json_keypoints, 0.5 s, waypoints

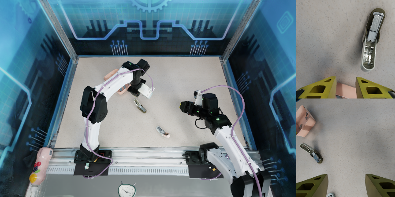R 245 -197 157, 63 46 -62, 13 -86 -50, 42. L 354 63 117, 11 -7 -99, -86 49 -13, 22. Camera -169 -1 944, 50 1 -86, 1 -100 0
{"right": {"points": [169.7, -252.5, 232.3, 241.4, -170.8, 172.7, 249.4, -223.6, 141.9]}, "left": {"points": [341.2, 71.8, 235.9, 335.7, 73.4, 114.2, 372.1, 52.5, 119.6]}}

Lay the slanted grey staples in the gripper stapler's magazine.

{"right": {"points": [169.8, -252.5, 232.3, 241.3, -170.6, 172.9, 249.4, -223.9, 141.8]}, "left": {"points": [458.6, 198.9, 209.2, 441.7, 187.4, 89.1, 483.4, 183.6, 90.9]}}
